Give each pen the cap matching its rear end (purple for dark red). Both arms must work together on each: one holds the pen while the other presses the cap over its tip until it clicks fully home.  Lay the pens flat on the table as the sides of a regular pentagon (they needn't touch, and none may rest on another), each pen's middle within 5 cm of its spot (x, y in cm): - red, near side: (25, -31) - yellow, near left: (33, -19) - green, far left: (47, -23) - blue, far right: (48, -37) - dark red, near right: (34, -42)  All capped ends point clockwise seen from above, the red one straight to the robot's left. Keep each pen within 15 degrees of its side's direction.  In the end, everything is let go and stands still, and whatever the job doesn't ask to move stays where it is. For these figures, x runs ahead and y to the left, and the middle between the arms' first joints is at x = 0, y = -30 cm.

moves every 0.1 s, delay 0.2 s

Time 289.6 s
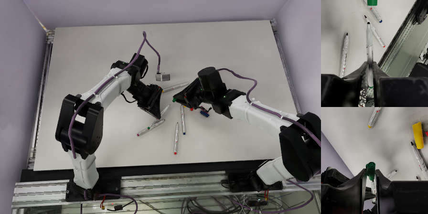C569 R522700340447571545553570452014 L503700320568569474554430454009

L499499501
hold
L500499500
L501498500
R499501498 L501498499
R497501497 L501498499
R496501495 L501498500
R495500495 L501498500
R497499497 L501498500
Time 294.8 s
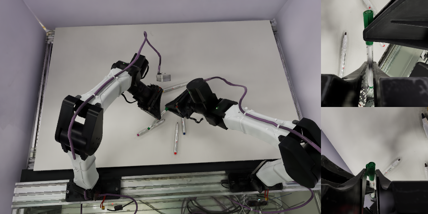C569 R514701331446571545554570453014 L504699319567569474554430452009

R462493430482471513490 L536476561533501478492
R462493431482471513490 L536476561533501478492
R462493431482471513490 L536475561533501478492
R470495448487479510490 L528483547525500483492
R479497466491486507490 L520490534517500488492
R488498482495493504490 L512494520510500493492
R498499498499499501490 L504499506502500498492
R501499502499500500490 L501499501501500499492
R505499506500501500490 L497500497499499500492
R505499507 L496500496
R505499507 L496499495
R503498507 L496498496
R503497507 L495497497
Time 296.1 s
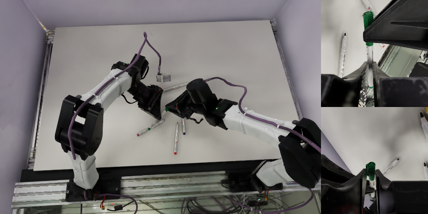C569 R514701330447572545554570453014 L504700319568568474553430453009

R502497508 L495497497
R502496508 L495497498
R502496508 L495497498
R502496508 L495497498
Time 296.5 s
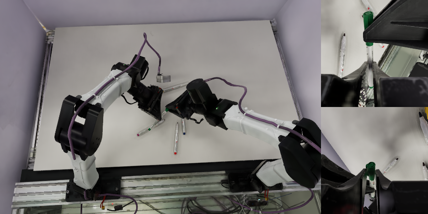C569 R514701330447572544555569453014 L504700319569568474553429453009

R502497508 L495497498
R502497508 L495498498
R502498508 L495498499
R503498507501503499490 L496499498
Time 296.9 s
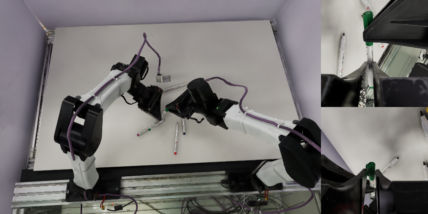C569 R514701330445571543554570453014 L504699319569568475553429453009

R503499507501503499490 L496500498
R503500506501503498490 L497501498
R503500506501503498490 L497501498
R504501506500503498490 L497502497
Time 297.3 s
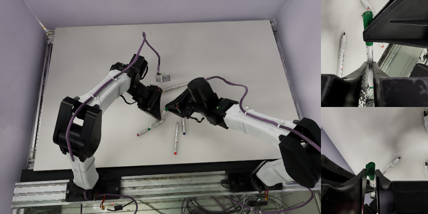C569 R513700330444571543554571454014 L504699319569569476553430453009

R504501505500503498490 L497502497
R504502505501503499490 L497502497
R504502505501503499490 L498502497
R503502505 L498502497
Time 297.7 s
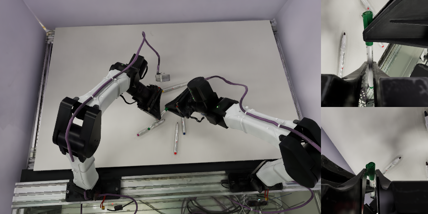C569 R513700330444571543554570454014 L504699319569569476553430452009

R503502505 L498502497
R503502505 L498502497
R503502505 L498502497
R503502504 L498502497
R503502504 L498502497
R503502504 L498502497
R500501501501502499535 L500502499
R497502498501502499535 L503502502
R497502498501502499531 L503501502
R488501486499496501500 L509500506
